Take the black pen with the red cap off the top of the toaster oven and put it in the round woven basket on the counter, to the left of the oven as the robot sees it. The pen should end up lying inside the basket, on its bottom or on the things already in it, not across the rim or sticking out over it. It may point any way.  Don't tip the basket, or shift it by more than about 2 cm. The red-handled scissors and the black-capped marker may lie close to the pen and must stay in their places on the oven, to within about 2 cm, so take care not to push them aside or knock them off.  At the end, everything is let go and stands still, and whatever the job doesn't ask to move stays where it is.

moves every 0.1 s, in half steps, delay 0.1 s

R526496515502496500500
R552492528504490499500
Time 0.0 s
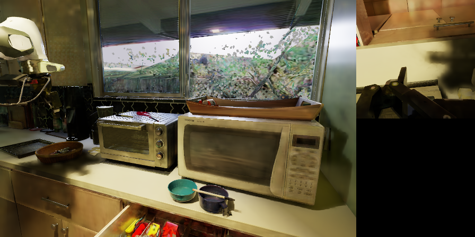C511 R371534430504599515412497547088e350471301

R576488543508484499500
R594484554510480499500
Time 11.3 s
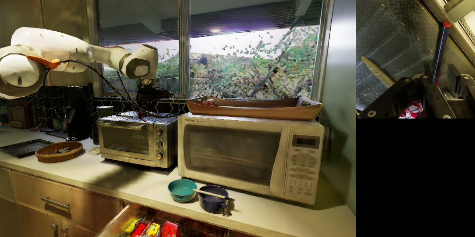C511 R450541487480591537412500453029e393494366

hold
hold
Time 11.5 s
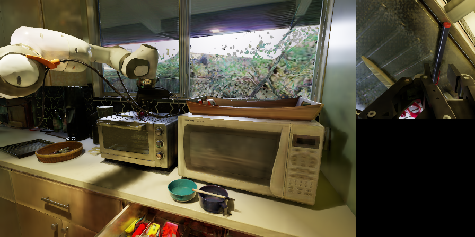C511 R450541487480591537412500453029e393494366

hold
hold
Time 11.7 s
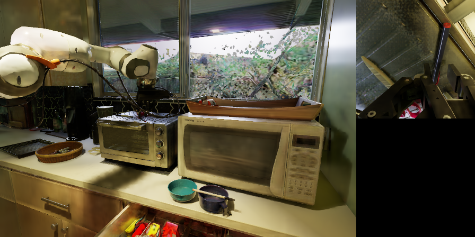C511 R450541487480591537412500452029e393494366

R499504504
R497510506
R497514508
R497516508
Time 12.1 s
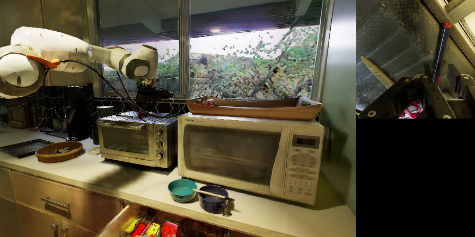C511 R450542488480591537412500452029e393494366

R497516508
R497514508
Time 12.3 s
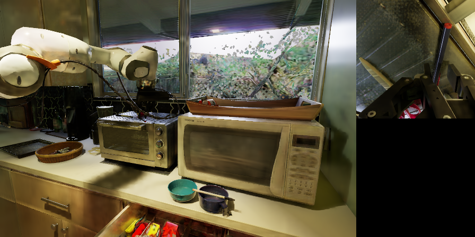C511 R449543488480591537412500452029e393494366

R499510508
R499506506500502502490
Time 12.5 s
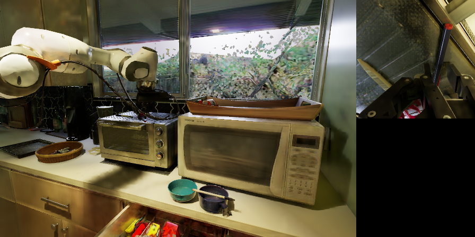C511 R449544488480591537412500452029e393494366

R501504506500502500490
R501504506500502500473
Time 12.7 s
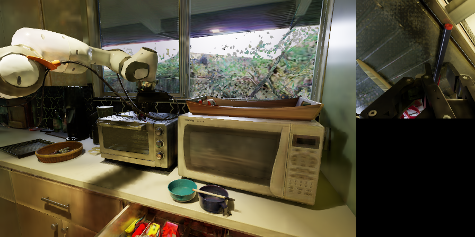C511 R449544488480591537412500452023e393494366

R501502506500502500481
R501502504500502502483
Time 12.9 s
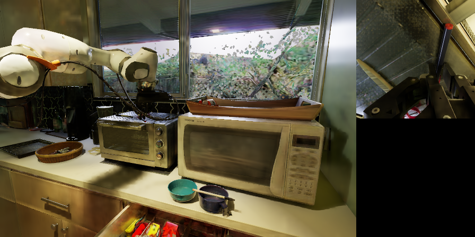C511 R449544488480591537412500452013e393494366

R502502504500502502492
R502502504500502500493
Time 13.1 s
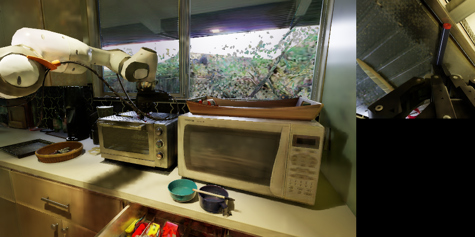C511 R449544489480591537412500452007e393494366

R504502503500502500493
R504502501
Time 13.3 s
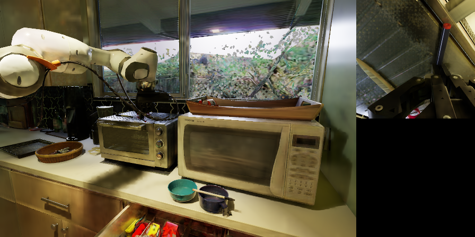C511 R449544489480591537412500452007e393494366

R502502502
R502502502
hold
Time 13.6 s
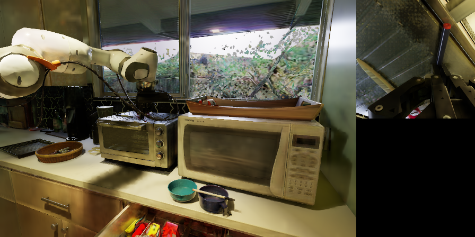C511 R449544489480591537412500453007e393494366

hold
hold
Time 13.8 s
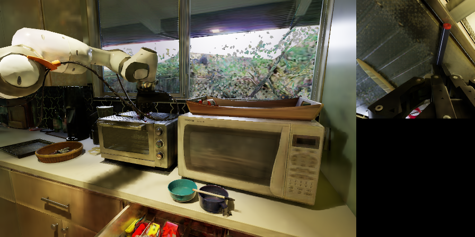C511 R449544489480591537412500453007e393494366

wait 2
R502480498
R501458494
R483432492
R464412489
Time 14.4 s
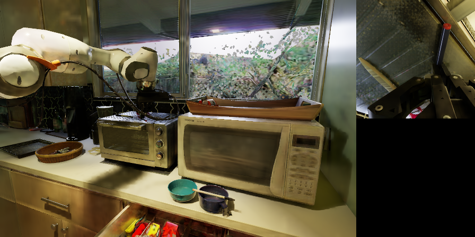C511 R449543489481590538411500454007e393494366

R436418492498500502493
R414430493496504501493
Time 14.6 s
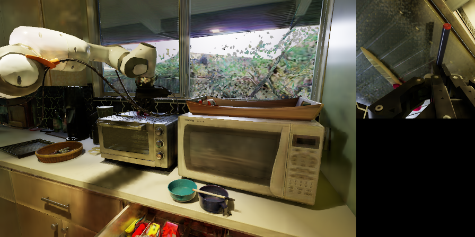C511 R448539489481590539411501454007e392494366

R406448492496506501493
R400468491494508501493
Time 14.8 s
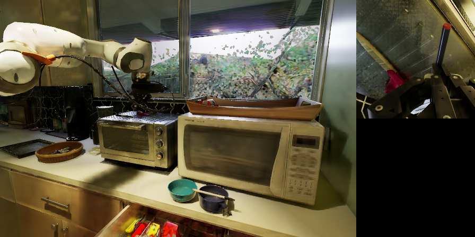C511 R442532491480590540411500455007e390492365

R400482489494510501493
R400488489496512501493
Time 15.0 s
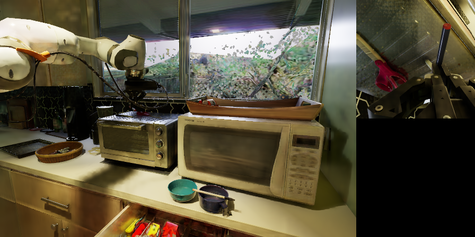C511 R435530493480590539410499457007e387490364

R427494483496508499493
R425496482496510499493
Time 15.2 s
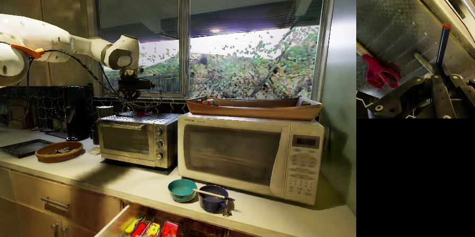C511 R428529494481590540409498459007e384488363

R421498482496512499493
R407500486498514500493
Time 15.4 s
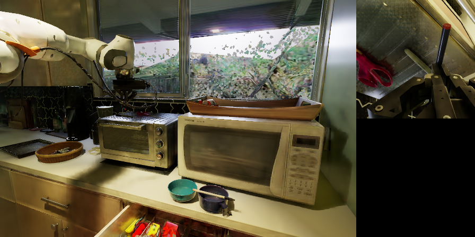C511 R423529495481590540408498462007e381486362

R425498483498510498493
R421500484498510498493
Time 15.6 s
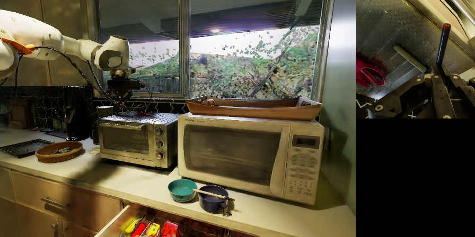C511 R417530496482590540406497465007e379484360

R419502484498514498493
R410504488498516500493
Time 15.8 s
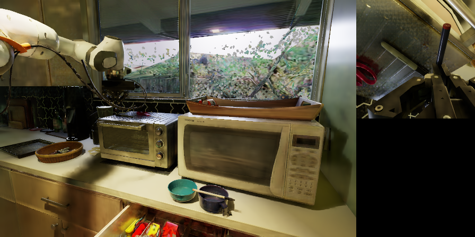C511 R412530497483590541405497468007e377483359

R427502483498512498493
R423504484498512498493
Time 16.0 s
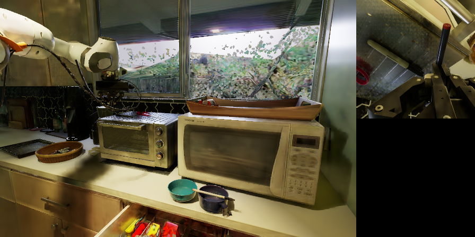C511 R407531498484590541404496471007e375482358

R421506484498514498493
R412508487498516498493
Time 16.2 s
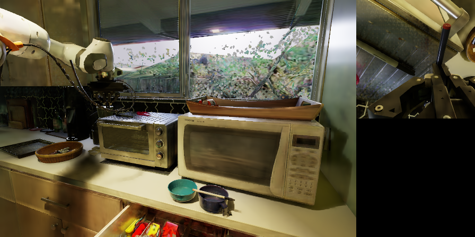C511 R402531498484590542404495474007e373481357

R429506485498512498493
R426508485498512498493
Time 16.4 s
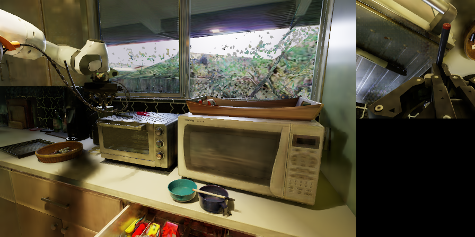C511 R394532499486590542402494479007e371480356

R426508485498516498493
R416512487498518498493
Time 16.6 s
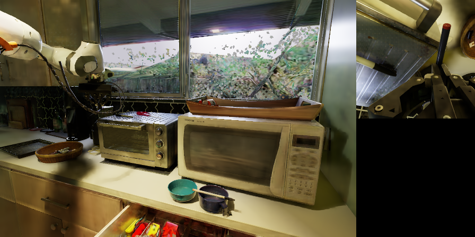C511 R389533500487590542402494483007e370480355

R431508485498512498493
R427508485500512498493
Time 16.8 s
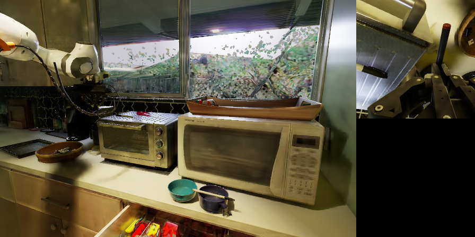C511 R385534501488590542401493486007e368479355

R428510487500516498493
R418514488500518498493
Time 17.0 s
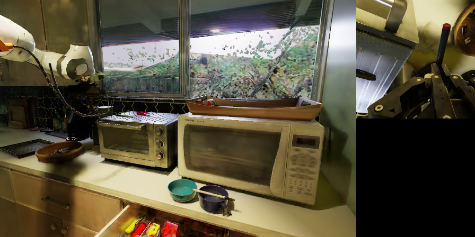C511 R378536502489590543401492491007e367479355

R434510486500514498493
R430512487498512498493
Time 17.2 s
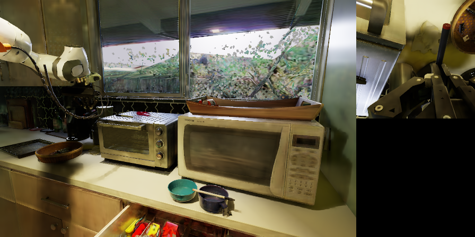C511 R372537503490590543400491495007e365479355

R430514487498514498493
R420516492500518498493
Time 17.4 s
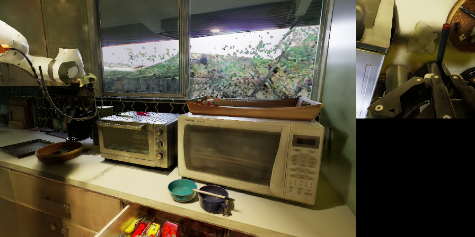C511 R367539503491590543400491499007e364479355

R438512492499512496493
R433516495499512496493
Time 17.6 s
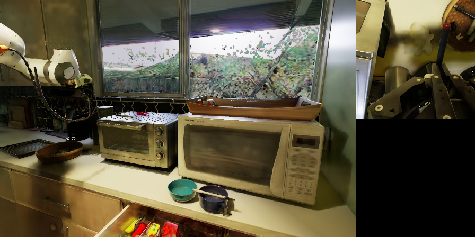C511 R361540503493590543401490503007e363479355

R433520497500514498493
R424526502500518498493
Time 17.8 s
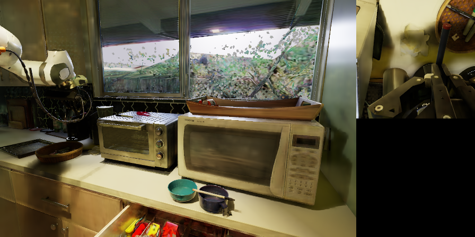C511 R356541503494590543401490507007e361479355

R439522500500512498493
R436524502500512498493
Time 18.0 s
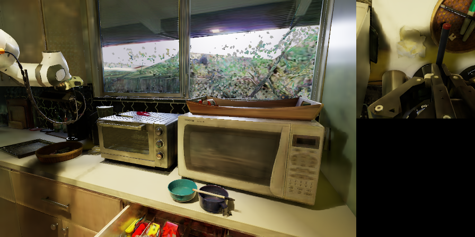C511 R351543504495590543401489511007e360479356

R434526505500512498493
R424528506502516498493
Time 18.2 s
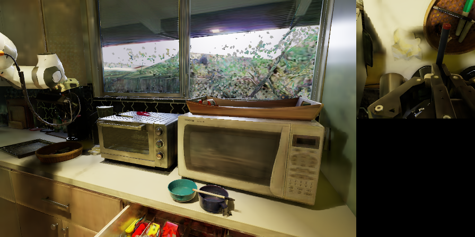C511 R347545504496590543402489513007e359480357

R440520504502510498493
R436522506502510498493
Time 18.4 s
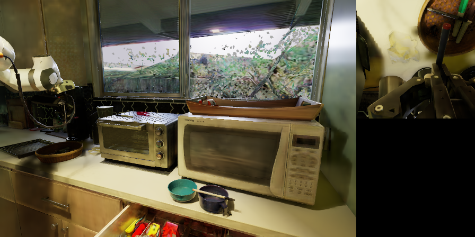C511 R342548505497590543402488518007e357481358

R437526508500512498493
R429530511500514498493
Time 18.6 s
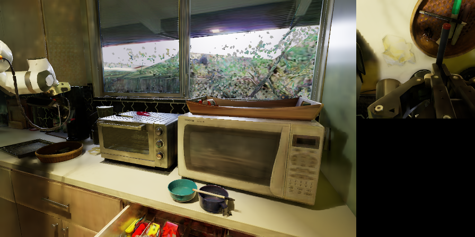C511 R335551505498590543403488521007e355482359

R443520511501510496493
R440522516501508496493
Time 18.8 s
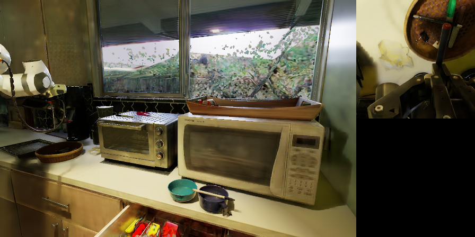C511 R330553505499590543404487525007e354483360

R438526518501510496493
R430532519502512498493
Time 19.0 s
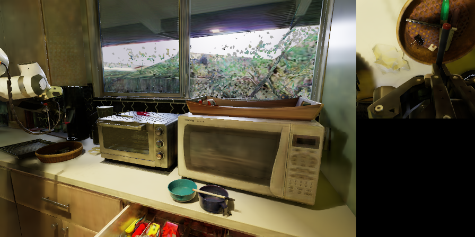C511 R327555505500590543404487526007e352484361

R446522517501508496493
R444528519501506496493
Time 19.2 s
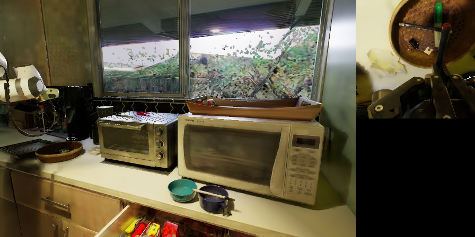C511 R322558506501590543405487529007e350485363

R444530521503506496493
R440536522503506496493
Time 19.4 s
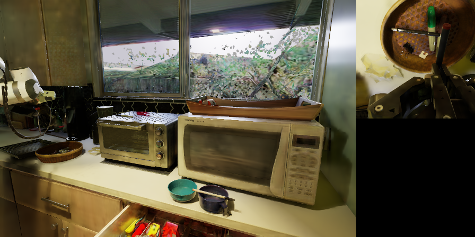C511 R315562506501591542406487531007e348487365

R439542524503504496493
R445540523
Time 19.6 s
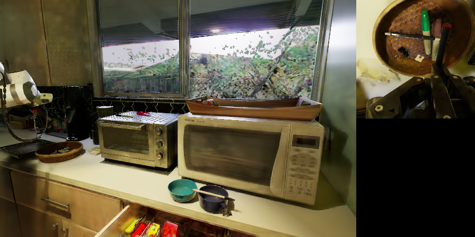C511 R311565507502591542406487533007e346489367

R455534524
R467524524
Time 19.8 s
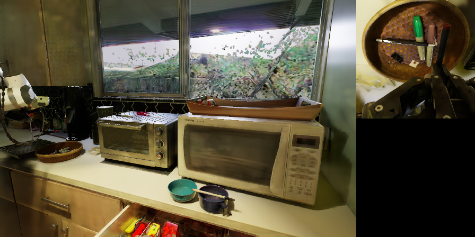C511 R306570508502591542407486533007e344492369

R477516523
R485512522
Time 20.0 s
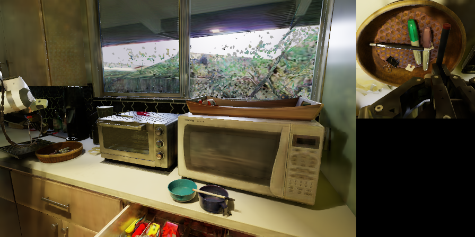C511 R303573509502591542407486533007e342494370

R491508521
R492506519
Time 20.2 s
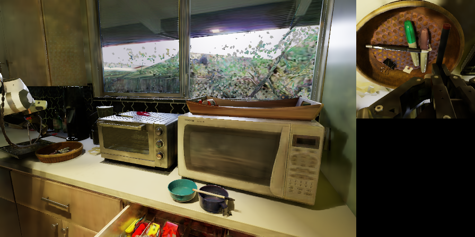C511 R302574509502591542407486533007e342495372

R492504517
R492504517
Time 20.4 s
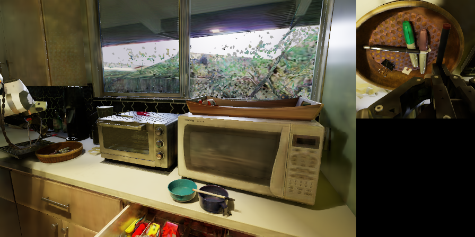C511 R301576510502591542407486533007e341496373

R492504515
R496500515
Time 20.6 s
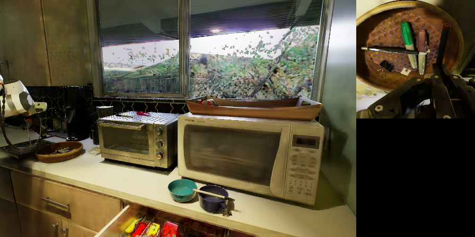C511 R300576511502591542407486533007e341497373

R498496512
R501492510
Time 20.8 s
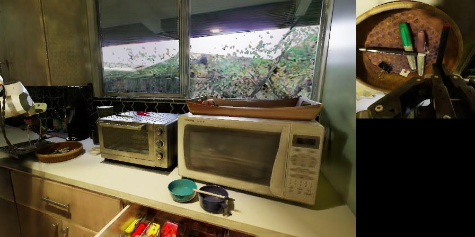C511 R300578511502591542407486533007e340498374

R501490510
R503488508
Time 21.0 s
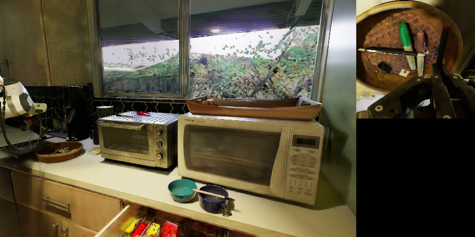C511 R299578511502591542407486533007e340498374

R503488508
R503492506
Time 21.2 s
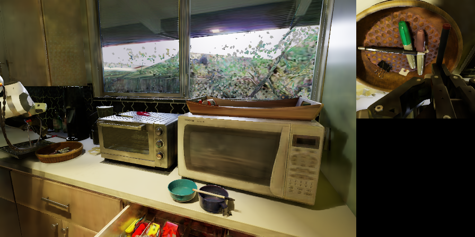C511 R300577512503590543407487533007e340498374

R500496502
hold
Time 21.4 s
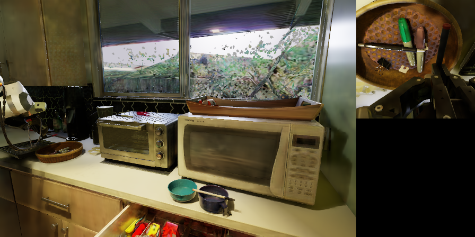C511 R300576513503590544406487533007e340498374

hold
hold
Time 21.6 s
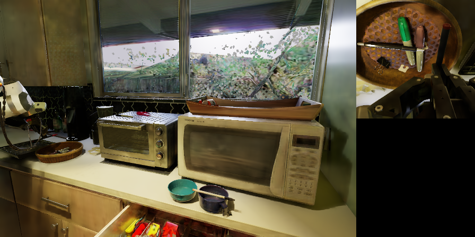C511 R299576513503590544406487533007e340499374

hold
hold
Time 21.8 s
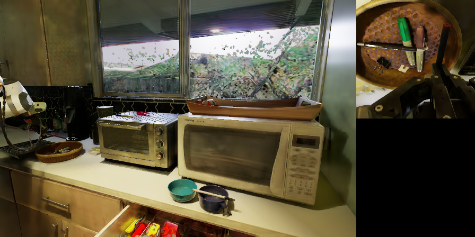C511 R299577513504590544406488533007e340499374

hold
hold
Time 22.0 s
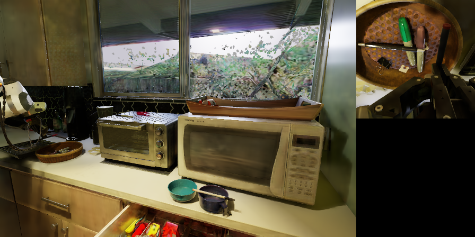C511 R300577513504590544406488533007e340499374

hold
R498516516
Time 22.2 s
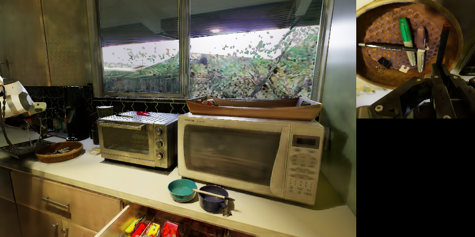C511 R300577513504590544406488533007e340499374

R496534535
R497558551
R496578563
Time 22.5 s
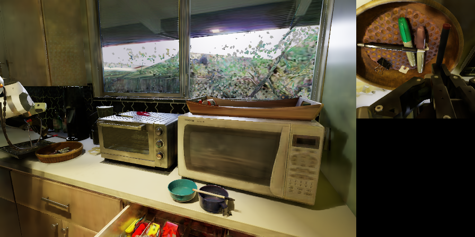C511 R299578514504590543406489533007e339501376

R497570557
R499572553500500502493
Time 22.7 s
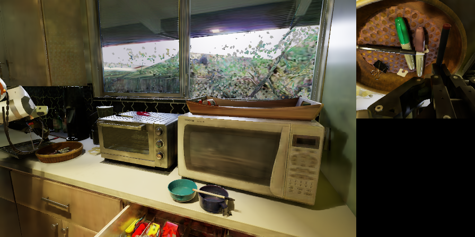C511 R299584517505590543406489534007e338505379

R498564547
R499558540
